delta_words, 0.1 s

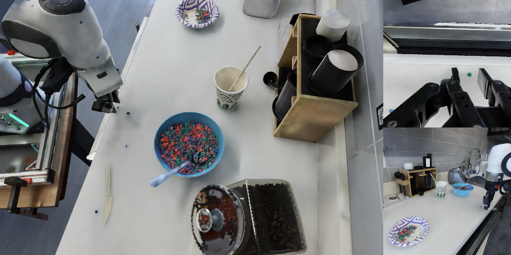R -231 627 385, -3 100 0, 19 0 98, 30. Camera 651, -1 90 45, 100 1 0

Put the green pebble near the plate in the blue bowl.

R right 3 down 11 away 4 cw 1 tipright 2 close 1
